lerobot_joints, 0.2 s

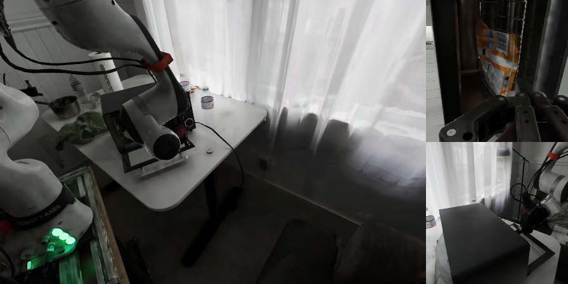R joints -32 12 27 -158 83 118 102, 333 187 125, 8 92 -39, -1 -39 -92, 1. Camera 197 -503 565, 42 65 -63, 81 -59 -7
{"j1.pos": -32.4, "j2.pos": 12.1, "j3.pos": 26.9, "j4.pos": -157.5, "j5.pos": 83.0, "j6.pos": 117.9, "j7.pos": 101.9, "grip.pos": 1}

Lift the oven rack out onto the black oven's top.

{"j1.pos": -31.8, "j2.pos": 16.0, "j3.pos": 27.3, "j4.pos": -156.8, "j5.pos": 87.0, "j6.pos": 119.0, "j7.pos": 98.9, "grip.pos": 2}
